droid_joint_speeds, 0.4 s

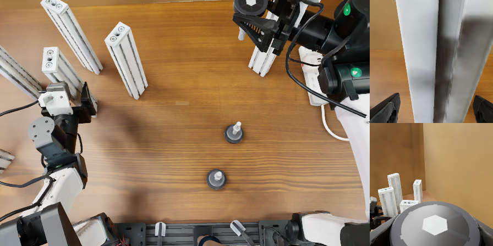R joints 4 84 81 1 -58 0, 393 -76 450, 46 89 -1, 89 -46 -2, 57. L joints 20 77 19 46 17 3, 370 330 178, 98 5 -19, 5 -100 1, 72. Camera 28 32 911, 31 1 -95, -2 -100 -2

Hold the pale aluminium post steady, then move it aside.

[0.00, 0.00, 0.00, 0.00, 0.00, 0.00, 0.53, -0.01, 0.00, 0.00, -0.01, -0.01, 0.00, 0.66]
